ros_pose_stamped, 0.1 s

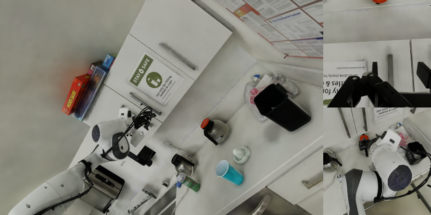R 631 79 558, 81 26 -52, -30 95 1, 64. Camera 106 -657 632, 65 75 -9, 37 -43 -82
pose: {position: {x: 0.6306, y: 0.0792, z: 0.5576}, orientation: {x: -0.130, y: 0.862, z: 0.079, w: 0.484}}
gripper: {position: 0.0637}

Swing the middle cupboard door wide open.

pose: {position: {x: 0.6394, y: 0.0790, z: 0.5643}, orientation: {x: -0.135, y: 0.856, z: 0.076, w: 0.493}}
gripper: {position: 0.0636}
